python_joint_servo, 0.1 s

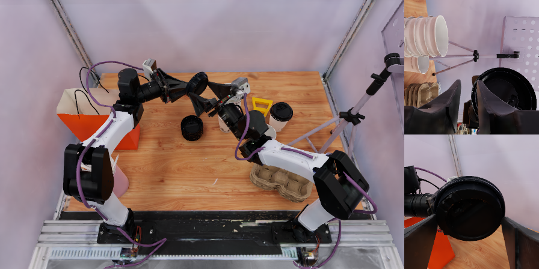R joints 44 90 55 58 3 10, 359 34 351, 70 60 39, 70 -69 -18, 77. L joints -8 94 69 21 52 -82, 410 86 308, 49 -87 -6, -2 -8 100, 19. Camera -166 22 945, 52 2 -85, 0 -100 -2
right.servo_j([0.765, 1.573, 0.961, 1.012, 0.051, 0.178])
right.gripper.move(0.077)
left.servo_j([-0.145, 1.648, 1.200, 0.362, 0.914, -1.439])
left.gripper.move(0.019)

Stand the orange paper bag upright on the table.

right.gripper.move(0.075)
left.servo_j([-0.115, 1.678, 1.254, 0.329, 0.947, -1.425])
left.gripper.move(0.020)
